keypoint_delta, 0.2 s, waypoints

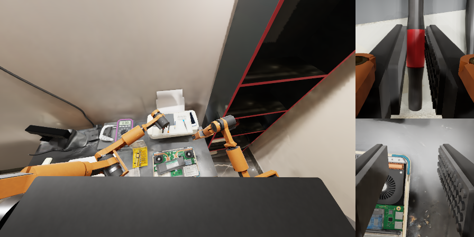R 144 753 415, -9 94 34, 97 0 24, 34. L -111 809 543, 2 93 36, 100 0 -6, 12. Base. Camera 956, 1 79 61, 100 -1 0

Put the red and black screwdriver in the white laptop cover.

R500500500495500499504500501 L501503501517499500484499502
